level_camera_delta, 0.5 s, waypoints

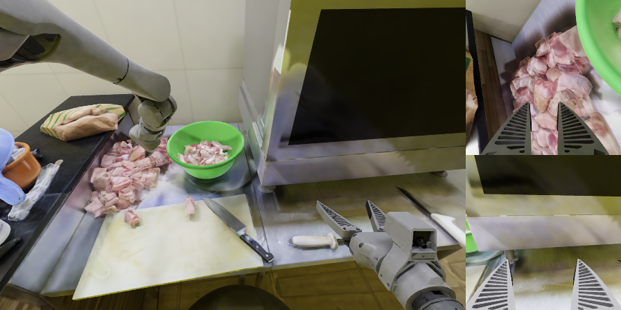R 292 430 284, 2 37 93, 100 -2 -1, 119. L -381 496 595, -54 76 38, 71 64 -28, 51. Base. Camera 625, 0 66 75, 100 0 0

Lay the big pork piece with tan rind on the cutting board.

R500500500 L498498512500504503501 B500500500
